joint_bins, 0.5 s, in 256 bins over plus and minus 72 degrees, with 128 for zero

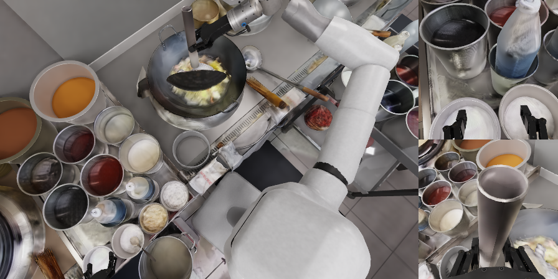R joints -58 107 64 -79 83 36 48, 541 -306 493, 55 67 -50, 69 -70 -19, 31. L joints 28 32 -45 -111 -13 39 -60, 365 432 230, 75 -32 -58, -39 -92 1, 72. Camera 195 34 1079, 17 -21 -96, -78 -63 0

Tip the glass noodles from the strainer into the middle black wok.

135 118 132 105 132 138 113 0 128 128 128 128 128 128 128 255
